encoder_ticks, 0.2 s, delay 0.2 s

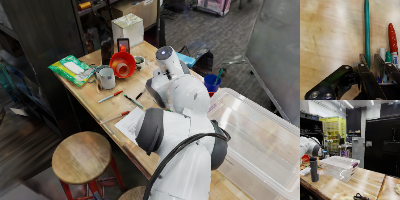R joints 29 64 18 -57 -48 141 -126, 701 530 21, 49 9 -87, 20 -98 0, 20. Camera 2 -9 807, 47 52 -71, 74 -68 0
2374,2777,2257,1395,1502,3657,617,20

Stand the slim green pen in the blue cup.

2381,2812,2258,1447,1513,3649,593,20
